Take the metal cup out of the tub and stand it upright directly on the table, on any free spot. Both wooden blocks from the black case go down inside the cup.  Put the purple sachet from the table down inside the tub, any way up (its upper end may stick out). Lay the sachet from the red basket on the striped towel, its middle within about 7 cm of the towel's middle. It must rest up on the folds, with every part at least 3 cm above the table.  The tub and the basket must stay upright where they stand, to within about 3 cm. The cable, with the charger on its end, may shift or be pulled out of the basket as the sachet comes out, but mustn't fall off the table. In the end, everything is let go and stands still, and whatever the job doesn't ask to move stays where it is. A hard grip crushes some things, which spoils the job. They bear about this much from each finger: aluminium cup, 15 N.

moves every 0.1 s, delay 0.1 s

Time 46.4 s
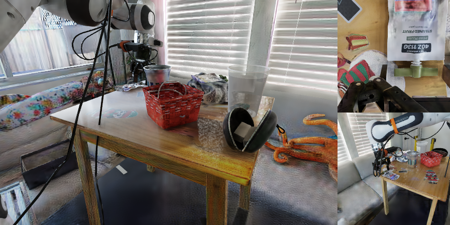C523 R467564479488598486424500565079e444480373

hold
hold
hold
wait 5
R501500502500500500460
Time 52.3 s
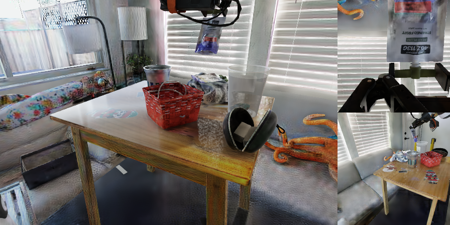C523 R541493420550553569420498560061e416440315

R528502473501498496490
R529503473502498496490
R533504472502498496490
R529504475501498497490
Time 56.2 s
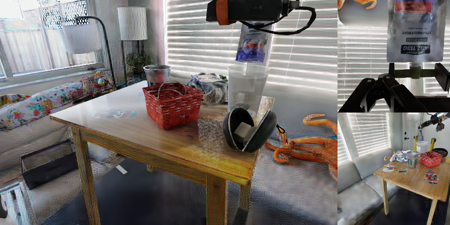C523 R562497400552545573419500558061e424442319

R503543500
R504545500
R505543499
R506538498
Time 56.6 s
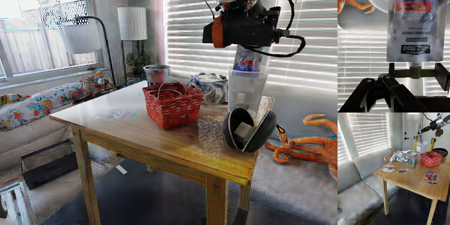C523 R561510401552545573419499558061e426442321

R507531497
R508525497
R508520496
R507517496
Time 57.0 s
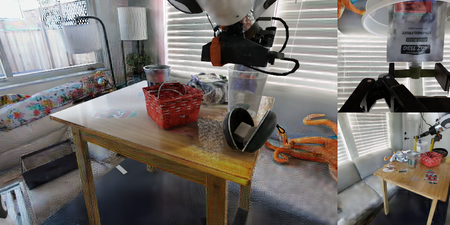C523 R561518401552545573419500558061e428443324

R507512496
R506511496
R506510497
R506511497
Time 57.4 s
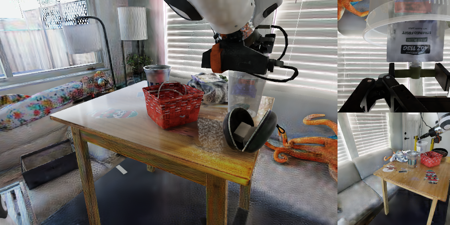C523 R561521401552545573419500558061e429444326

R506512496
R506513496
R506510496
R506508497
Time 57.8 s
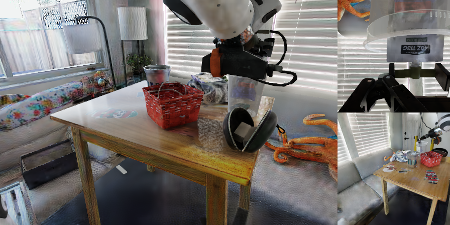C523 R561523401552545573419500558061e430444327

R506505497
R506503497
R506503497
R506503497
R506502497
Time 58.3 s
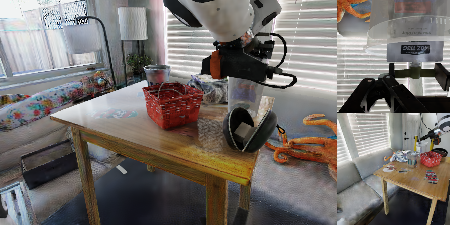C523 R562524401552545573419500558061e430444327

R505501498
R504500499
R503499501
R503498501
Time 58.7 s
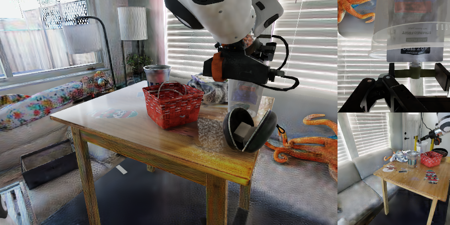C523 R562525400552545573419500558061e431445327

R502498501
R502499501
hold
hold
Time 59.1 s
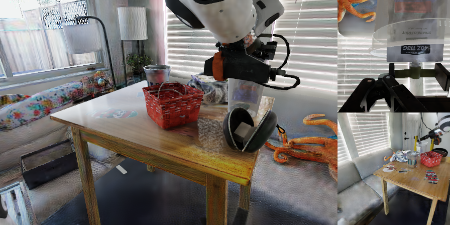C523 R563525401552545573419500558061e431445328

hold
hold
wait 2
R499500500501500500514
R499499500501500500510
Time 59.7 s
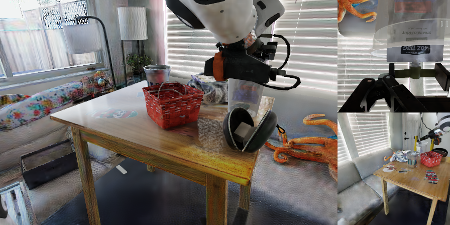C523 R563525400552545572419500558061e431445328

R499500500500500500510
hold
hold
hold
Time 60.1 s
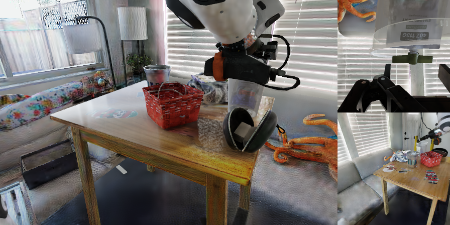C523 R563525400552545573419500558071e431445328

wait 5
R496489496
R493479492
R491475486496495499500
R488475480493492499500
